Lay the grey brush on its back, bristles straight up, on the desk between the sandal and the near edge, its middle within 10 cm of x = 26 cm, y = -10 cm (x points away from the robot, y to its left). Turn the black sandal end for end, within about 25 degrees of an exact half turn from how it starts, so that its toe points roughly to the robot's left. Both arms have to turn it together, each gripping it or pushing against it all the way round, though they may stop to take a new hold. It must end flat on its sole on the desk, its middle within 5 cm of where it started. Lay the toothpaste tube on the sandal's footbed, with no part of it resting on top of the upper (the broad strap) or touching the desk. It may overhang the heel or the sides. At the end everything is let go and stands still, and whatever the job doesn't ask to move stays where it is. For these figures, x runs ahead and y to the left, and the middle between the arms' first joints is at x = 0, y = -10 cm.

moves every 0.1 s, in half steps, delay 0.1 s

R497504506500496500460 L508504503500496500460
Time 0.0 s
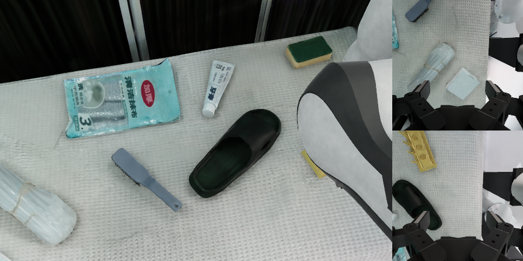C561 R551640318502600497514497401085e568554203 L423638298499600501515501401085e445554181

R496506510500492502460 L515508505500492500460
R488516524501480504460 L537518512500478498460
R482526537501468506460 L558528520499468496460
R475536551501460508460 L577540525499460496460
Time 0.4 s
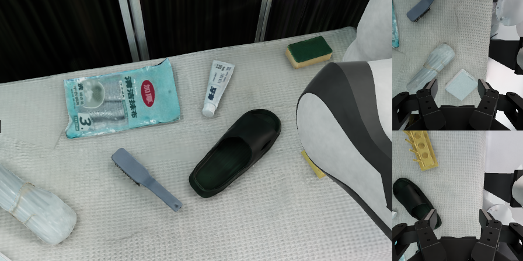C561 R550640319501600498521498402055e568553205 L427638299499600501522501403054e445553182

R474542557501454508460 L585550528497454495460
R478536549499462506460 L569546524497462495460
R477536551499462506463 L571548526499460494465
R476536557499458508472 L575548527499456494474
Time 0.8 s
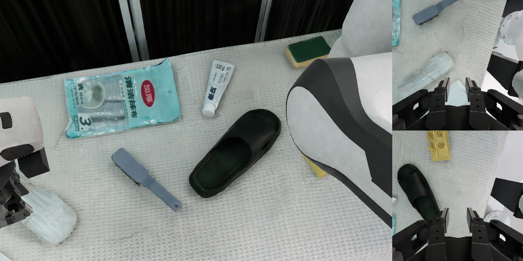C561 R547646325498600499540500409020e569550213 L437643303500600500541500409017e447552186

R480530549499464508480 L565542523499464494483
R477534553499462508489 L571544524499462494492
R475538555501458508500 L575546525499458494500
R476532549501464508500 L565540523499462496500
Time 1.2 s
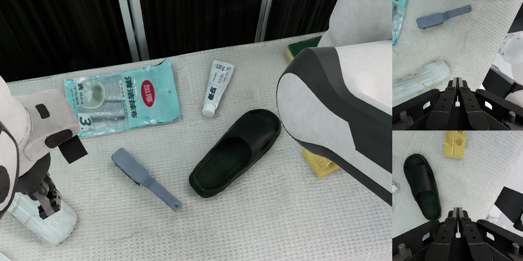C561 R545649331496600499556501417001e569548220 L446647306502600501556499417001e448550190

R473536550499462508500 L571542524497460495500
R471538554498458510499 L577544527497456493499
R474532548500466510499 L567538525497464493499
R475536553500464510499 L574540529497462493499
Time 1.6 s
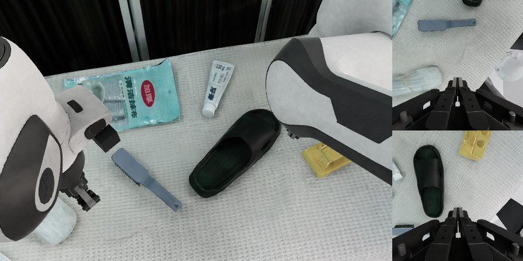C561 R541654338493600498573504431001e568546231 L457653309504600501573498432001e449549196

R474538557501460508499 L580540532497458491499
R478534549501464508499 L570536528499462494499
R475536553501462508499 L574538529497460493499
R472540556501458508499 L580542532497456493499
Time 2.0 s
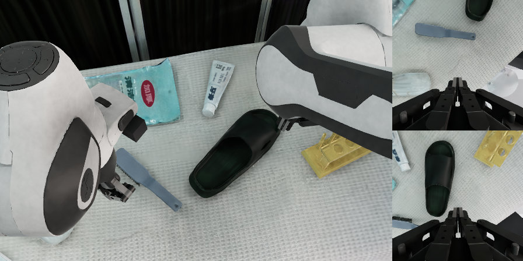C561 R539657343491600497583506444001e566545238 L465657311505600502583497445001e450548201

R475534551501466508499 L568536528497464493499
R475538555501464508499 L574540531497462491499
R474540559501460508499 L578542533497456491499
R479536551501466506499 L566538529497462491499
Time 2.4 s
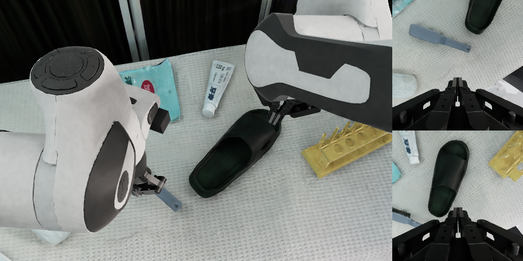C561 R535662350487599495593510464001e563546248 L477662315507600503593495464001e450547209

R479538555501462506499 L572540530497460491499
R476542559501458508499 L576542533495456491499
R477536551501466506499 L566538529497462493499
R477540555501464506499 L572540532495460493499
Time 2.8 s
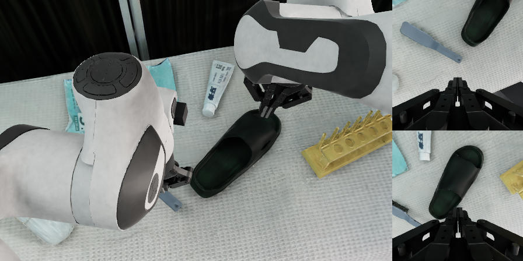C561 R533666356486599494597513480001e559547256 L486666318508600504598493481001e451546216

R474542557501460508499 L575544535497458493499
R477536551501464508499 L563538533497464495499
R477538553501462508499 L570542532497462493499
R475540555501458508499 L575546535497458493499
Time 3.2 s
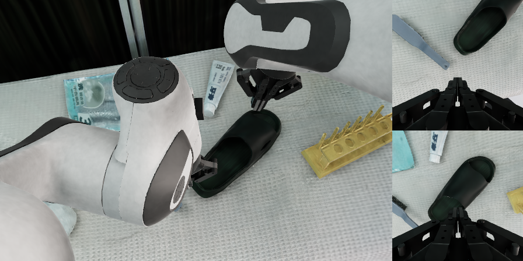C561 R530671363484598492599516501001e555550266 L496671321510599505600490502001e450547227

R476534547499466506499 L564540531497464493499
R476538547499464508499 L570548530495462493499
R474542548497460508499 L576554533495460491499
R479538543497464508499 L572552530497464491499
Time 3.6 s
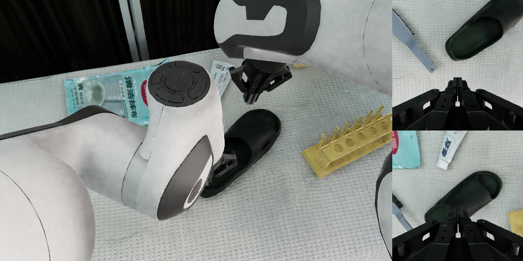C561 R527675369484598491597518517001e552553272 L504676324510599507598489519001e449548236

R478546545497464508499 L575558527495466491499
R481550543496466510499 L567562525495468493499
R481550541496468510499 L559560524497470493499
R484542534495474507499 L547550520497476493499
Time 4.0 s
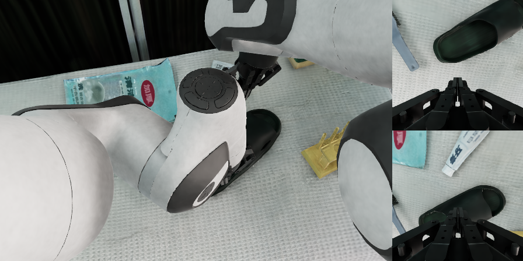C561 R524680375483598489592520535001e549558280 L513682327511599508593487536001e448552248

R487540528495478507499 L540544517497482495499
R486534524495482507499 L530536515498484498499
R489532520497484508499 L526530516500488498499
R489528518497486506499 L522528514500490498499
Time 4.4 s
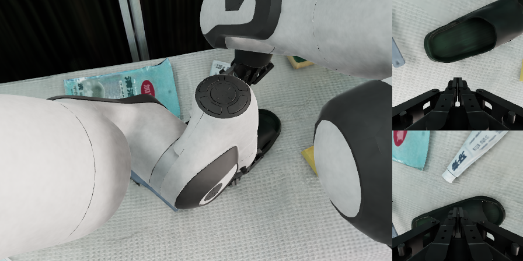C561 R523686379483598486587521546001e547562286 L518687329512599508588486545001e449555255

R491524515497488506499 L520526511500492498499
R491522515497490506499 L518524511500492498499
R492522513497490506499 L514520511500494498499
R492522513495490505499 L511516508
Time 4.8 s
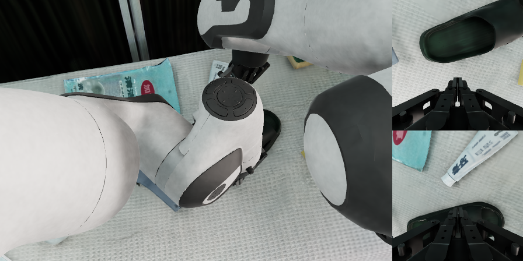C561 R522688381484598486584521550001e546565289 L520689330512599508587486548001e450557257

R492520509495492505499 L509514508
R495516507495496505499 L507512507
R495510503495498505499 L507510505
R498506502495498505499 L507510505
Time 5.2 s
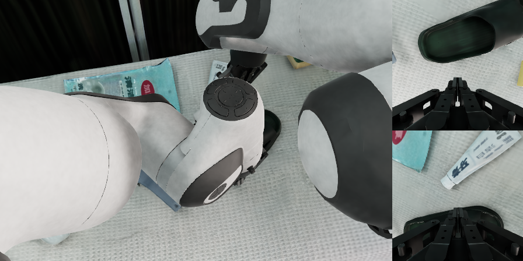C561 R521690382484598485583522552001e546566290 L520690330512599508586486548001e451557258

R496504501497498506499 L505510505
R496504501497498506499 L504508503
R498506500 L502504502
R498506500
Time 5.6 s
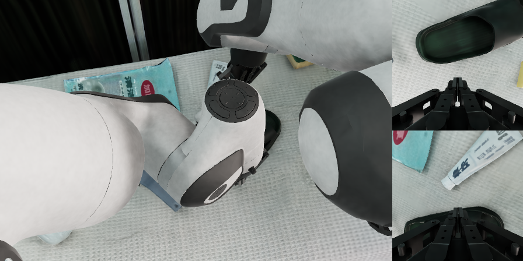C561 R521690382482597484582523552001e546567291 L521691330512599508586485549001e451558259

hold
hold
hold
hold
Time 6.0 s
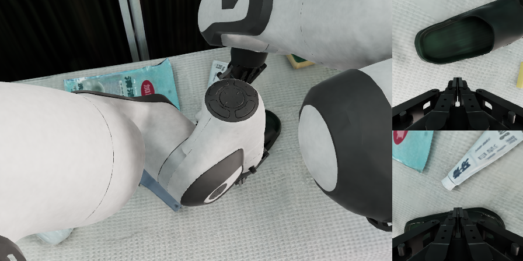C561 R521691382481597483581525553001e546567292 L521691331512599509586485549001e451558260

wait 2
R502506498 L498508498
R500516498 L498516498
R500538498 L498538498
R500560498 L501558496
R502578502 L501576496
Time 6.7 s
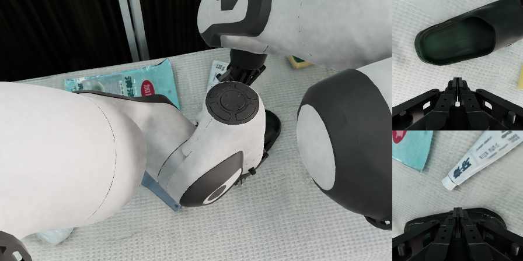C561 R521694381481597482581526552001e546569293 L521694331512599509586485549001e452560262

R501588506 L501584494
R503578507 L500576498
R505564507 L501564504
R507540505 L498540510
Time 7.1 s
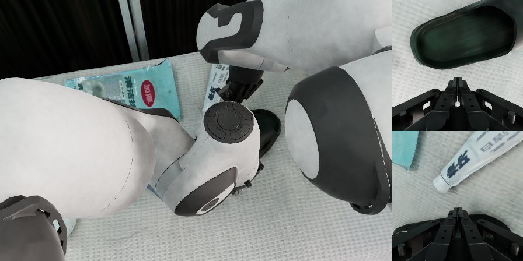C561 R521705380481596481581526552001e545573297 L520704330512599509586486549001e454564266

R509520506 L497520516
R512506504507506497499 L491506517502504500499
R516500501507512497499 L483500517502508500499
R523498494505524493499 L471498514504522501499
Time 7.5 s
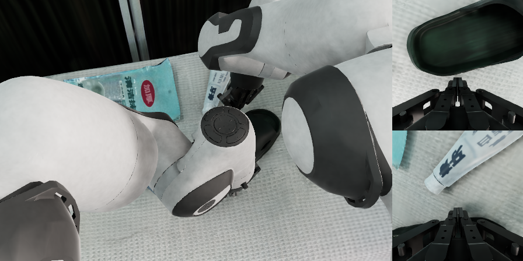C561 R522708380481596481582526551001e545574299 L519708331512599509586486548001e454566269

R531496485504536488499 L458498511504532501499
R538494476505546485499 L448498510506542501499
R540490468505552483499 L442498505506546501499
R537486458505554483499 L441496500506548501499
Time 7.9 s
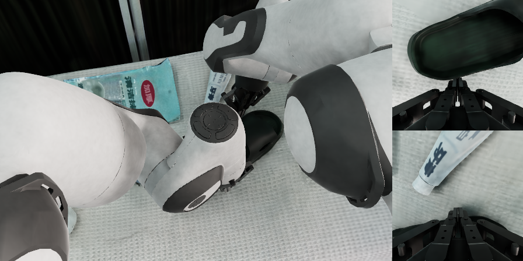C561 R526709380482597484589523538001e546574298 L514708333511599510592486535001e452566270

R534486451505554485499 L444494497506548501499
R533486445503556484499 L448494497506550501499
R533486438503556484499 L449492500506550501499
R533486437502556486499 L453492502506550503499
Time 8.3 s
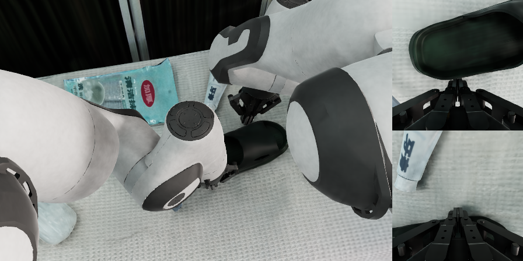C561 R530709375485598487598517514001e545570295 L507709335512599510598486513001e447566271

R531486434504556487499 L455492505506550503499
R530486432504556488499 L461494506504550503499
R530486430504556488499 L464496506504550503499
R528486428502556488499 L470498509502550502499
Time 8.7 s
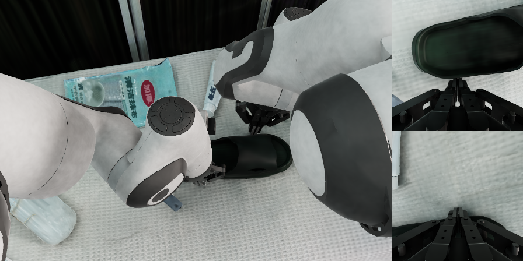C561 R535709368487599490598511484001e545566290 L500708337513599510598488486001e441566271

R527484425502556490499 L474502512501552504499
R525484425502556490499 L477504514499552504499
R524484427504556490499 L483504519499552504499
R522484427501554492499 L489504527499550504499
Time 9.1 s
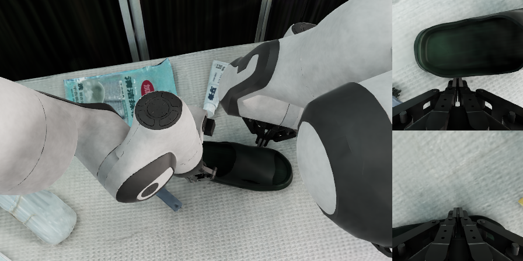C561 R538710360489599491592507461001e545563286 L497708339513599509593491465001e437566272

R520484426501554492499 L493504529499550504499
R516484426501556494499 L499504532499550504499
R514486425501556494499 L503504533498550502499
R512486427501556494499 L508504536498550502499
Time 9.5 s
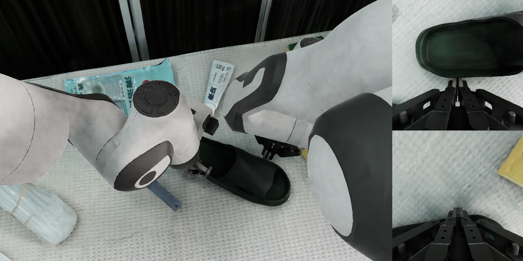C561 R541709351489599492577503436001e545559281 L495708343513599508581494442001e434569274

R510486429499554494499 L512506536498552502499
R505486432499554494499 L516506539498552502499
R503486434499556494499 L520506540496550501499
R498488437499556496499 L525504543496550499499
